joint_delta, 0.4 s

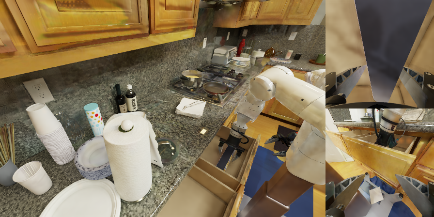R joints -90 -8 -28 -123 -1 -34 -65, 79 -155 -100, 72 48 -50, 55 -83 0, 78. L joints 166 119 -121 -83 -114 50 -7, 280 -10 -177, 3 34 -94, -100 7 0, 72. Camera 290 682 580, 48 -67 -57, -81 -58 0

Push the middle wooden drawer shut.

R500500500500500500500499 L496499497495499500498500
